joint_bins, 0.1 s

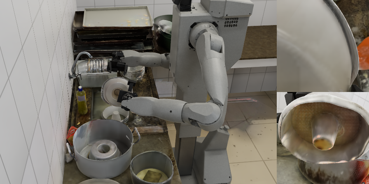R joints -1 -19 5 104 -18 0 80, 470 -71 292, 1 100 2, 98 -1 22, 85. L joints 22 69 -45 -113 34 -11 52, 431 154 272, -2 -92 -40, -95 14 -27, 50. Camera 522 1645 1315, -9 -82 -56, -99 11 0

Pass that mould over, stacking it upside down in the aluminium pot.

128 127 127 128 127 128 129 244 134 128 131 127 115 144 141 21
